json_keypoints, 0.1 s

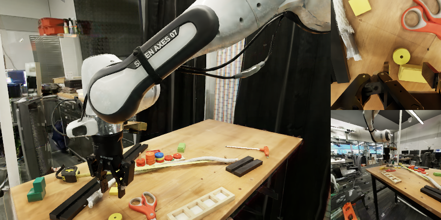R 558 260 86, -1 0 -100, -93 -36 1, 50. Camera 122 471 407, 71 -67 -22, -69 -72 -3
{"arm": {"points": [559.2, 260.5, 205.7, 590.3, 272.9, 85.3, 525.4, 247.5, 86.1]}}

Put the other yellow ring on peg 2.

{"arm": {"points": [552.5, 265.6, 196.1, 583.2, 279.4, 75.8, 519.5, 251.3, 76.5]}}
